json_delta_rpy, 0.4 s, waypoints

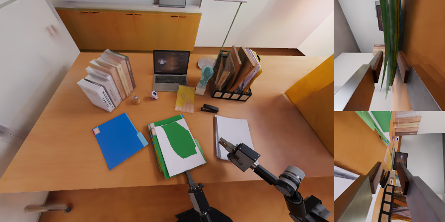R 603 -177 108, 91 35 -24, 22 8 97, 25. L 513 51 29, 100 5 0, 0 -1 -100, 23. Base. Camera 483 208 745, 52 -19 -83, -28 -96 4

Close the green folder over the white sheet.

{"right": {"position": {"x": -0.1, "y": 0.1, "z": 0.0}, "grip": 0.33}, "left": {"position": {"x": 3.7, "y": 0.2, "z": 0.3}, "rotation": {"roll": -0.2, "pitch": 0.1, "yaw": 0.1}, "grip": 0.25}}
